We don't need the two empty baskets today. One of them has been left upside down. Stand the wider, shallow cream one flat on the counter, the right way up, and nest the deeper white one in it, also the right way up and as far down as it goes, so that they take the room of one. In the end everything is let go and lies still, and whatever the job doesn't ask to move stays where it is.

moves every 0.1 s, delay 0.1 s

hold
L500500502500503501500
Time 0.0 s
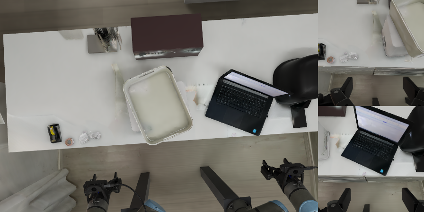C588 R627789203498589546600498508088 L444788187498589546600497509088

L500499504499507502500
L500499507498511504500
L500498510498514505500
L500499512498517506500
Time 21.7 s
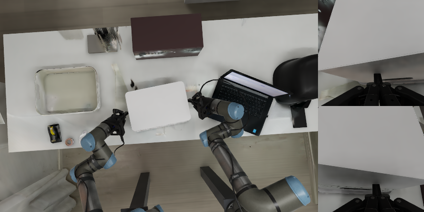C588 R542861272435573521481457588000 L458861255550573546518542411000

L501502499
L501501499
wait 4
R499500500 L501500500
R498500500 L502500500
R498500500 L502500501
R498499500 L503500501
R498499500 L503500501
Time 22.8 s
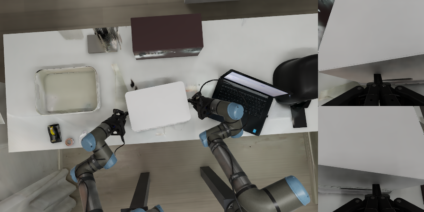C588 R542861272435573521481458589000 L458861255550574545519542411000

R498499499 L503500500
R498499499 L502500500
R498499499 L502500500
R498499499 L503500500
R498499499 L503500500
R498499499 L503500500
R498499499 L502500500
R498499499 L502500500
R498499499 L503500500
R497485500497498508500 L503486501501502492500
R496471500495495515500 L503471501501505484500
R495466500490496520500 L503466503500504478500
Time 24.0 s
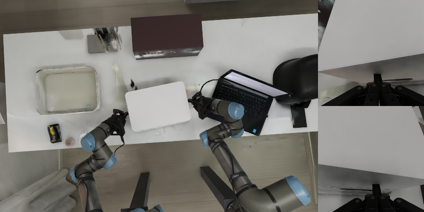C588 R542857272430569518483459590000 L458858254557569544520541411000

R496475499488498519500 L503472503498501478500
R496481500485502517500 L503481502494498479500
R496482500484503515500 L503482502491497479500
R496482499482505512500 L503483502488495481500
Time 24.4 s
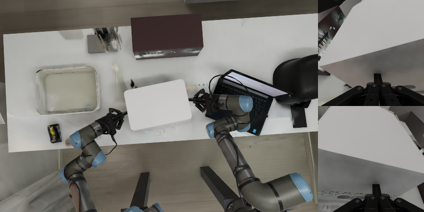C588 R541850273417554509492472596000 L458849255573555541530528409000

R497484498481505511500 L503484502487494482500
R496484498480507509500 L502485502486493485500
R496485499480507507500 L502486502485493486500
R496486499480509504500 L502486502483491489500
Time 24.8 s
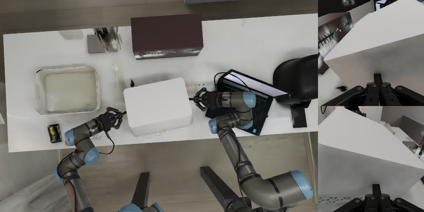C588 R541844273411546504502496600000 L458844255580547539541505409000

R497487498480509502500 L502487501482490490500
R497487497480510501500 L502488501482490491500
R497486497481509501500 L503488500483491491500
R496487498481509502500 L502489500483491491500
